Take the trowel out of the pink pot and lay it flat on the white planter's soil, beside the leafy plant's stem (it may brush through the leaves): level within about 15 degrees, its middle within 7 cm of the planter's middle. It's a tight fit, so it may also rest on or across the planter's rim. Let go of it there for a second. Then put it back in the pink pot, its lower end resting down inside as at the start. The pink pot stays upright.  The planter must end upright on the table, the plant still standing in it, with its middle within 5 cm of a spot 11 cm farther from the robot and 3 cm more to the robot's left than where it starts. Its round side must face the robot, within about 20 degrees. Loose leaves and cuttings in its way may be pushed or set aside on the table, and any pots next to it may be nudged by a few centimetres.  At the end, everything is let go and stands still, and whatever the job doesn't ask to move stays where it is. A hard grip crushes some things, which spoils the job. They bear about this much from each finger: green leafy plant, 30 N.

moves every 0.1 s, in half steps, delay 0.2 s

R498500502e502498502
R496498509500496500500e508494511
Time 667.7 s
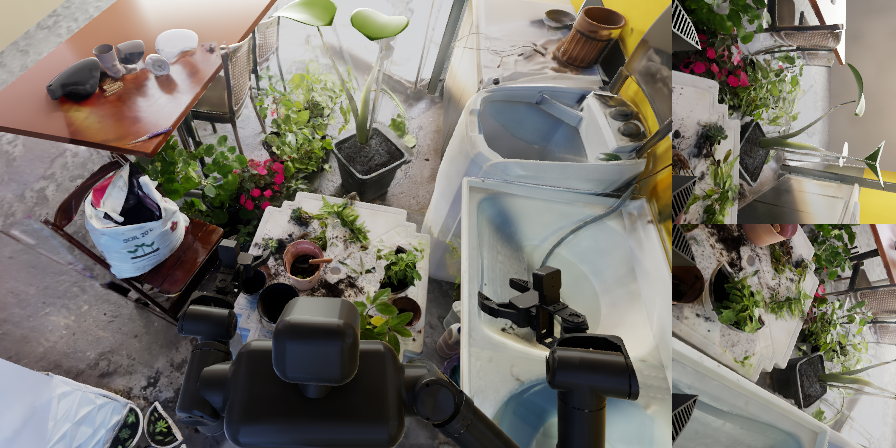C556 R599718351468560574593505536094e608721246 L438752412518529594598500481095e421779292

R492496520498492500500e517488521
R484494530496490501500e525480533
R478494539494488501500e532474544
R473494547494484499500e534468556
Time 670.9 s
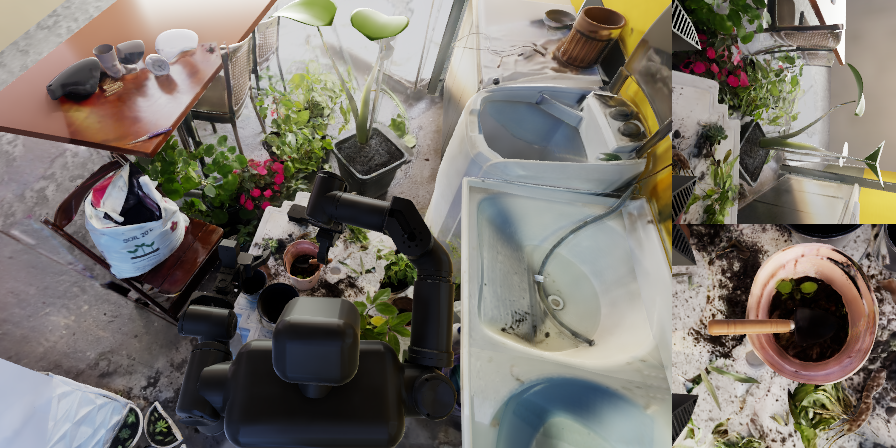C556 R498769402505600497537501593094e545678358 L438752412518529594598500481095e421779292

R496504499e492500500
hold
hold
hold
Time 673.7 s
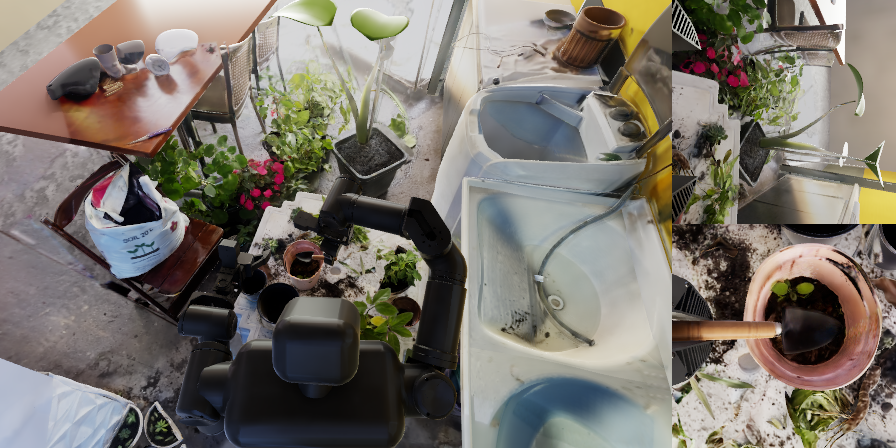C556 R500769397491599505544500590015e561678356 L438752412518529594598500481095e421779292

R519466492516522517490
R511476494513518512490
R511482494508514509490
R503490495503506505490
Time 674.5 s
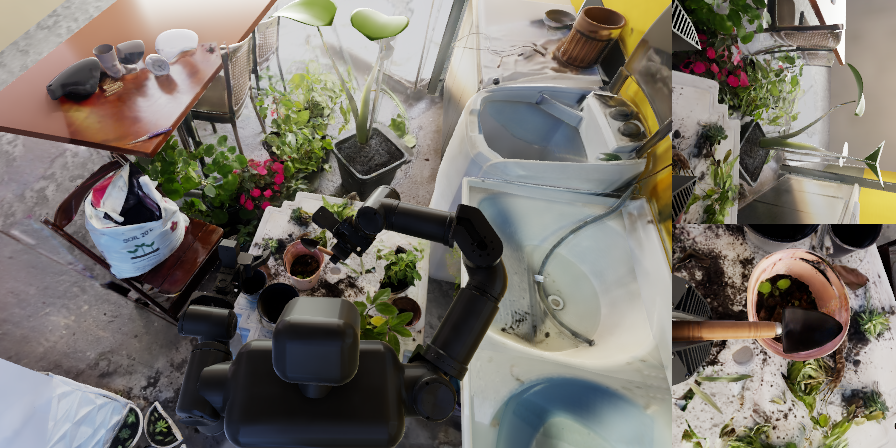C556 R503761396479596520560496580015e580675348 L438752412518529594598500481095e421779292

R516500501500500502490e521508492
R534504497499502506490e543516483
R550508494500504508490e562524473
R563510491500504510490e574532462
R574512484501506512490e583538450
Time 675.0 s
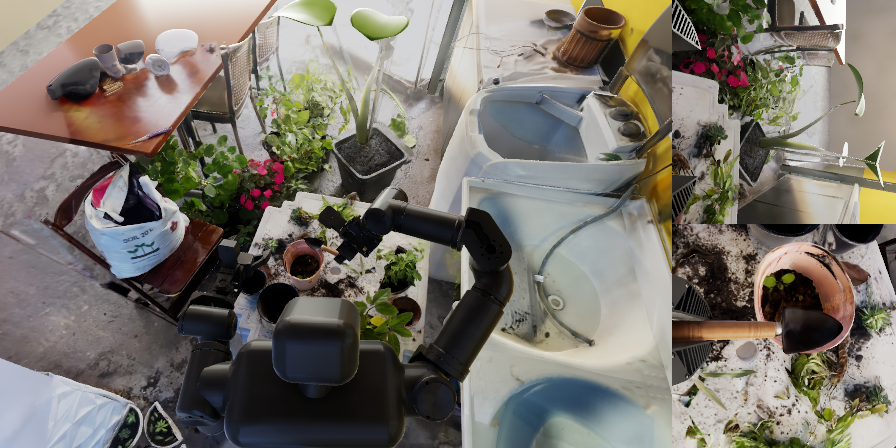C556 R510762396476595521562498579015e587678345 L438752412518529594598500481095e421779292

R583514478501508512490e589546436
R586516474502508512490e586550425
R590518469504510511490e581552411
R590520461504510509490e575552400
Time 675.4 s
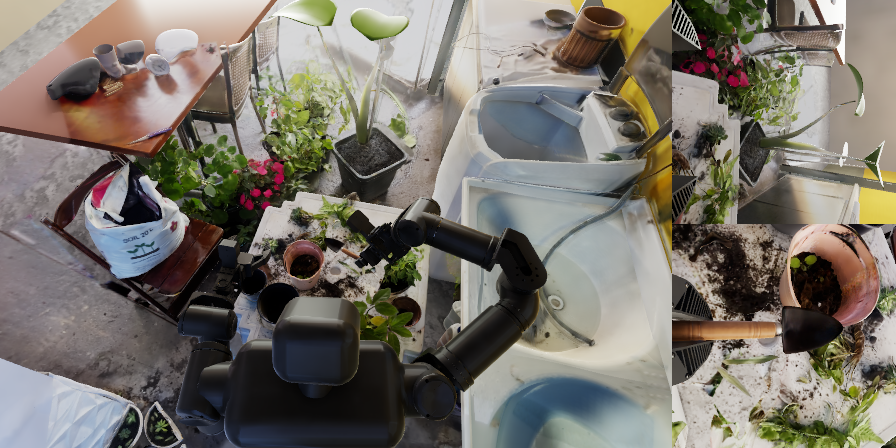C556 R527765393470592525566501575015e604686332 L438752412518529594598500481095e421779292

R589522457504510507490e564550395
R584520454506512507490e551546391
R578518453505512505490e541540391
R568516453505512503490e526534401
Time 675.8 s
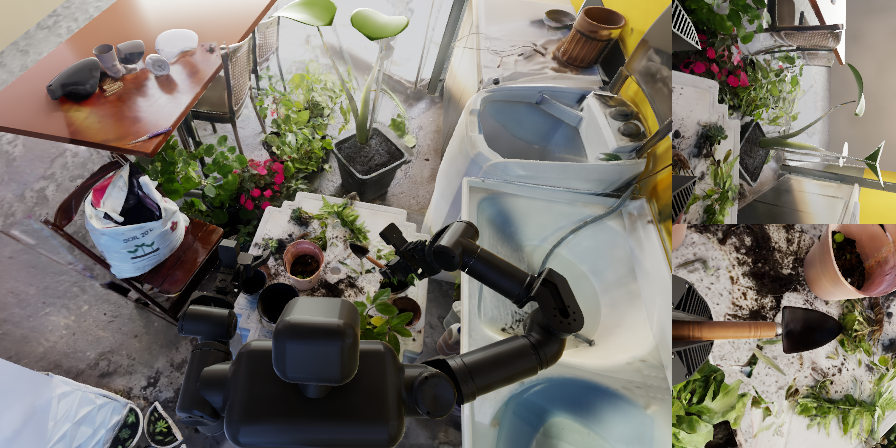C556 R547769385467589531572502570015e617696312 L438752412518529594598500481095e421779292

R558514457504510501490e516528411
R547512461504508499490e509520427
R533508473502506500490e505514446
R519504482e502508469
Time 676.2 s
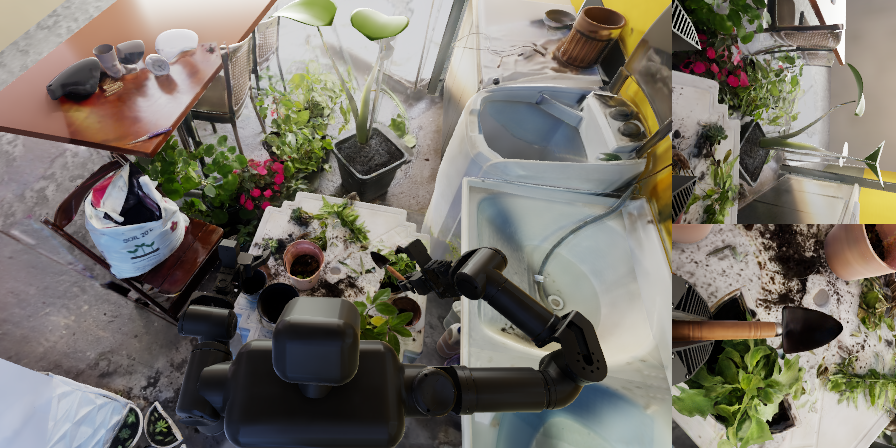C556 R559772377469587537577500564015e622702294 L438752412518529594598500481095e421779292

R507502492e499504488
hold
hold
hold
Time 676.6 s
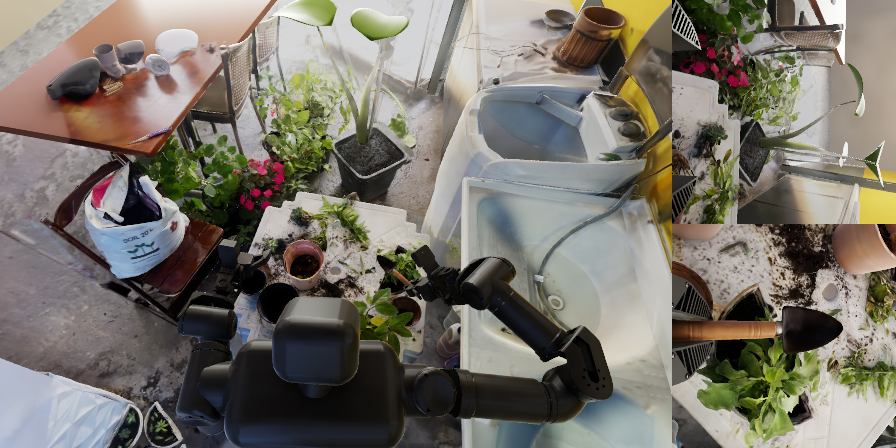C556 R562772375469587537578501563015e622704288 L438752412518529594598500481095e421779292

hold
R500504500500502500490
R500506500
R500508498
R500510498
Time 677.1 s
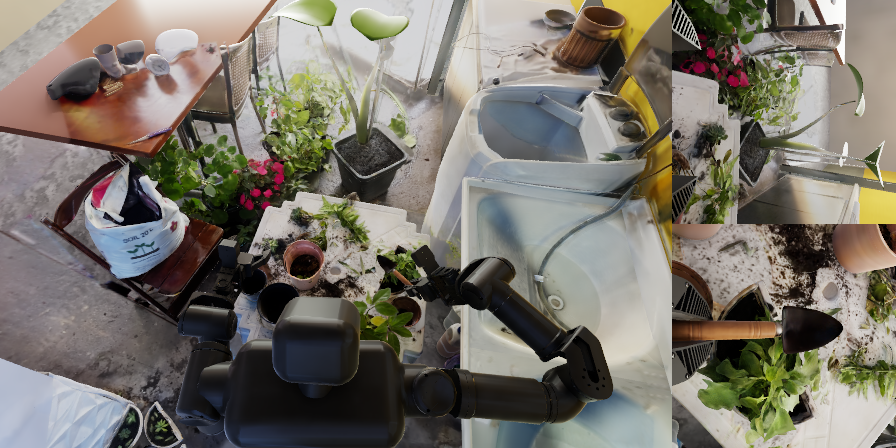C556 R562773375469587538578500563015e622704288 L438752412518529594598500481095e421779292

R500510500
R500510500
R500510500
R500510498500502500490
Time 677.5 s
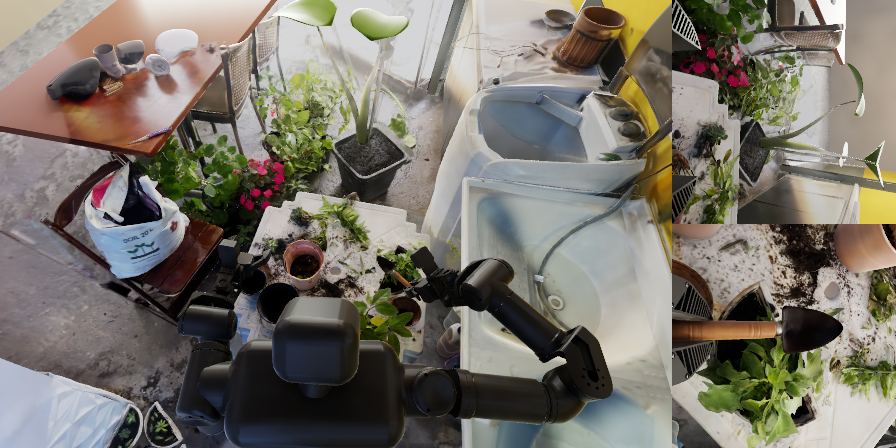C556 R562774375469587538578500563015e622704288 L438752412518529594598500481095e421779292

R500510498
R500510498
R500510500
R500510500
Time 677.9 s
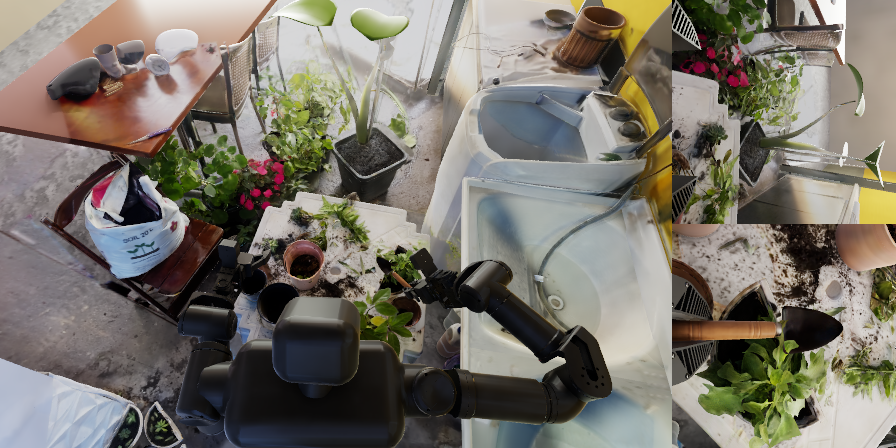C556 R561776375470587538578500562015e622704288 L438752412518529594598500481095e421779292

R500510500
R500510500
R500510500500502498490
R500510500
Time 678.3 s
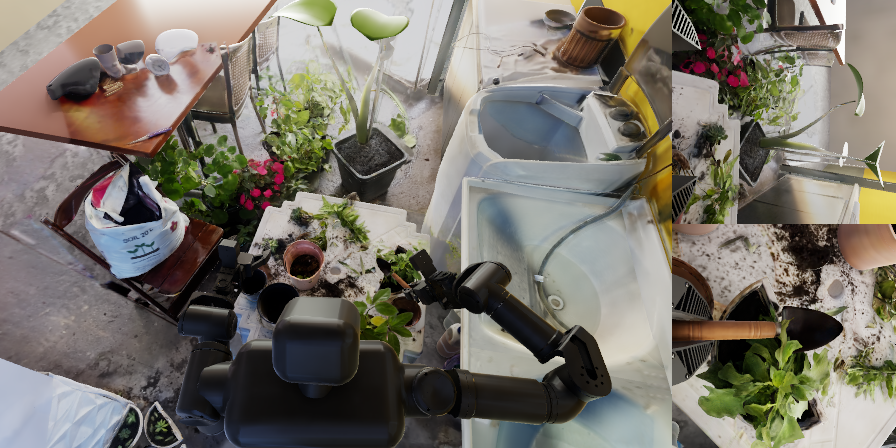C556 R561778375470587538579500562015e622704288 L438752412518529594598500481095e421779292

R498506498
R500506500
R500508500
R500510500
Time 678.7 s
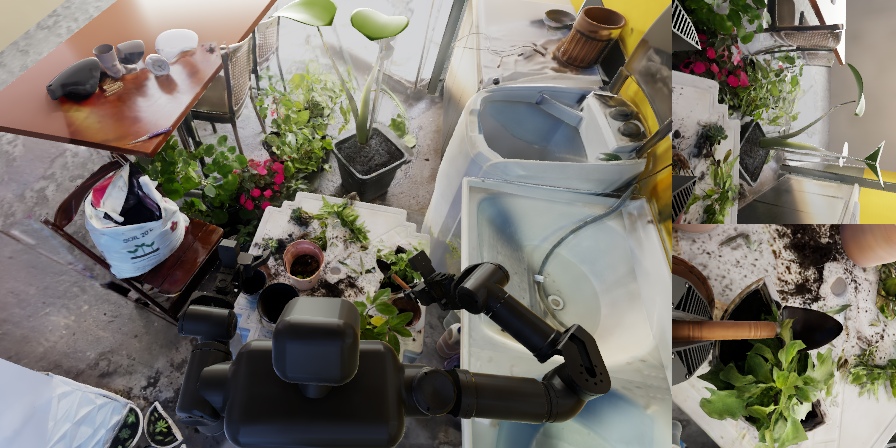C556 R561779374471588538579500561015e622704289 L438752412518529594598500481095e421779292

R498510500
R498510500
R500510500
R502510500
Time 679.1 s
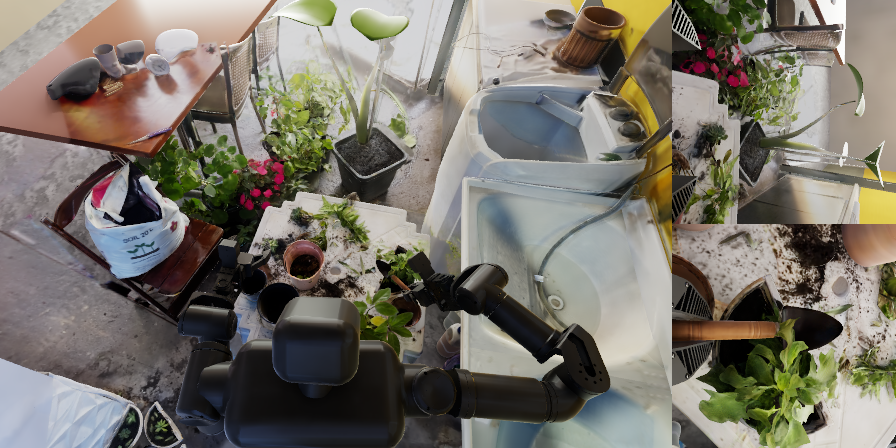C556 R561781374471588538579500561015e622705289 L438752412518529594598500481095e421779292

R500510500
R500510500
R500510500
R500510500
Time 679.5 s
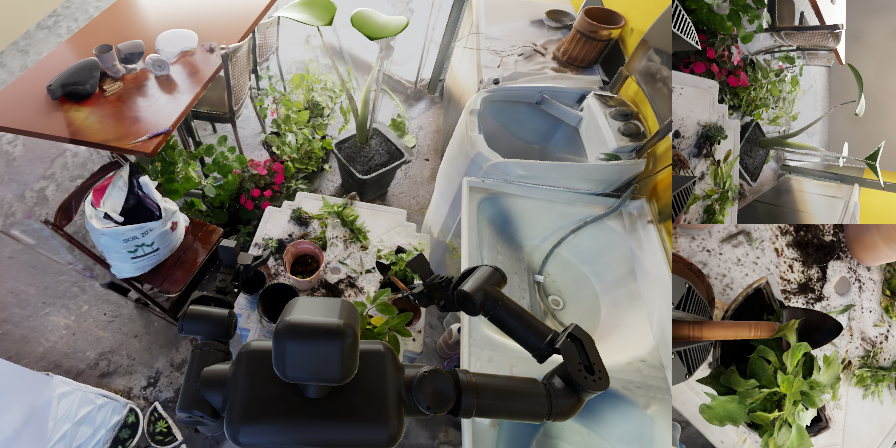C556 R561783374471588538579500561015e622705289 L438752412518529594598500481095e421779292

R500510500
R502510502
R502510502
R500510500
